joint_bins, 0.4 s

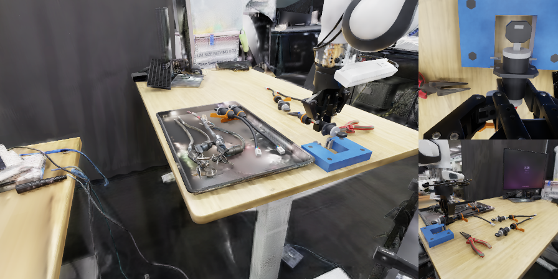R joints -24 5 15 -149 -11 154 19, 435 -75 65, -1 -8 -100, 35 93 -7, 27. Camera 206 534 346, 66 -58 -48, -67 -74 -3

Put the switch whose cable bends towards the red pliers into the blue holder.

128 129 128 128 128 128 128 0
